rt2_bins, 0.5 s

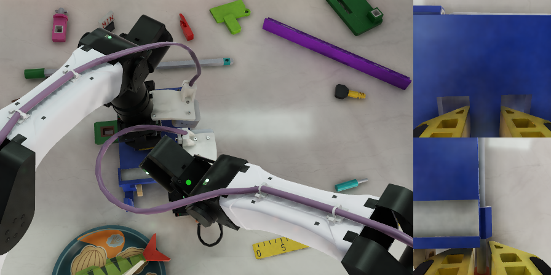R 277 -21 26, 37 5 -93, 10 -100 -1, 10. L 375 61 41, -3 -16 -99, -99 -9 4, 21. Camera 3 2 859, 40 -5 -91, -3 -100 4

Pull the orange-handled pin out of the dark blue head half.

0 119 126 128 127 138 128 230 128 128 128 128 128 128 255
